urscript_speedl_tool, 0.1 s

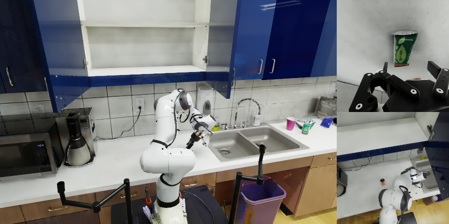R 143 838 1367, -53 83 17, -30 0 -96, 87. Camera 886, 0 36 93, 100 0 0

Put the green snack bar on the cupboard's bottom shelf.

speedl(in_tool([0.032, -0.007, 0.036, 0.02, -0.01, -0.05]), a=5)
rq_move(0)
